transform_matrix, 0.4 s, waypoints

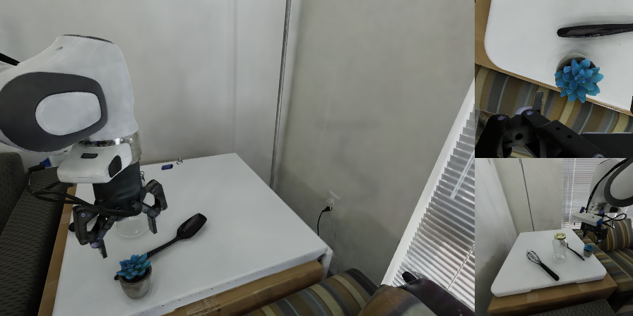R 535 -5 122, -2 -6 -100, 97 -24 0, 88. Camera 329 -352 486, 77 46 -44, 54 -84 5
matrix: 0.243 0.970 -0.018 0.535 0.968 -0.244 -0.058 -0.005 -0.060 -0.003 -0.998 0.122; gripper: 0.088

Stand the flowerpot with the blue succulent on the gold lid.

matrix: 0.244 0.970 -0.019 0.531 0.968 -0.245 -0.055 -0.010 -0.058 -0.005 -0.998 0.037
